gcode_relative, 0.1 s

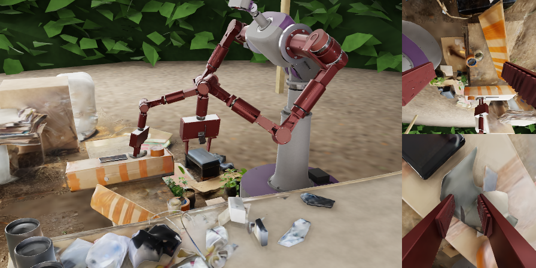R 628 -488 144, 18 -13 -97, -60 -80 0, 30. L 479 196 413, 1 -25 -97, 100 1 1, 91. Camera 997 1680 1058, -32 -88 -34, -94 34 0

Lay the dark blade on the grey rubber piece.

T1 G91 G1 X-1.2 Y0.3 Z8.1 A0.0 B0.0 C0.0 S28.0
T2 G91 G1 X0.0 Y0.0 Z0.0 A0.0 B0.0 C0.0 S91.6
